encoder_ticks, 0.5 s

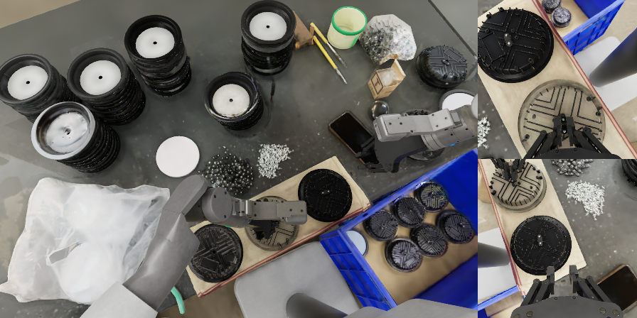R joints 128 79 -125 -119 58 39 51, 354 -174 141, 17 57 -80, 96 -27 1, 20. L joints -102 47 112 -106 -49 17 -59, 319 48 52, -24 -52 -82, -91 42 0, 8. Camera 267 159 790, 30 -12 -95, -41 -91 -1
3508,2944,630,696,2711,2497,2623,20,883,2585,3319,838,1496,2242,1374,8

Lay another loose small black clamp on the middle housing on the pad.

3508,2944,630,696,2711,2497,2623,20,893,2581,3324,842,1502,2235,1384,0
